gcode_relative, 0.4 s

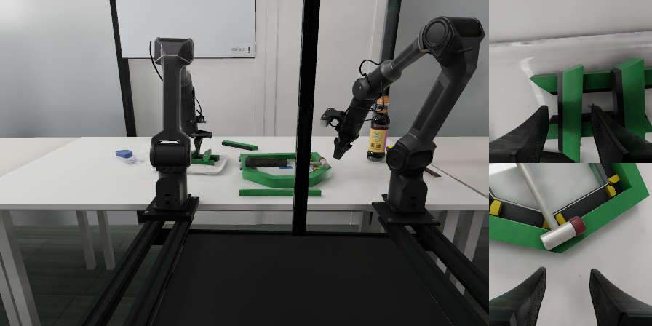R 225 -187 92, 36 17 -92, 85 -47 24, 43. L 372 319 47, 11 -2 -99, -19 -98 0, 41. Camera -757 90 386, 95 3 -32, 3 -100 -1

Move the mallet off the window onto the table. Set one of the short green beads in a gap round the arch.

T1 G91 G1 X-1.1 Y103.2 Z8.5 A-9.1 B3.1 C14.4 S39.7
T2 G91 G1 X0.0 Y0.0 Z0.0 A0.0 B0.0 C0.0 S40.5
